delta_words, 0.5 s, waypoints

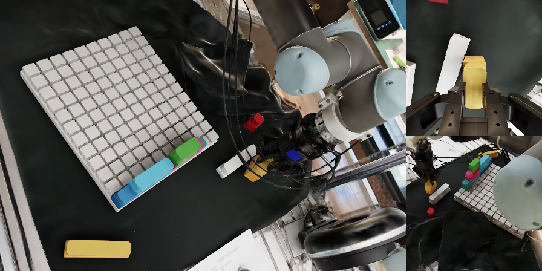R 475 679 294, 0 100 0, 86 0 -52, 22. Camera 768, 37 83 42, 91 -41 0

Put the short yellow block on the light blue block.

R left 159 up 113 near 44 cw 9 close 22
